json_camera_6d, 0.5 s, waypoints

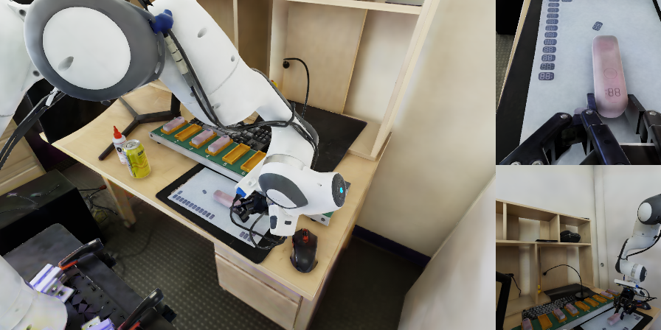R -29 120 814, -62 20 76, 59 -52 62, 35. Camera 632, -1 -77 -64
{"arm": {"position": [-0.029, 0.120, 0.814], "rotation": [-0.521, -0.829, -0.206, 0.585, -0.522, 0.621], "gripper": 0.035}}

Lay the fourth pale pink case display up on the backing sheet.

{"arm": {"position": [-0.028, 0.098, 0.798], "rotation": [-0.590, -0.801, -0.103, 0.593, -0.516, 0.618], "gripper": 0.036}}
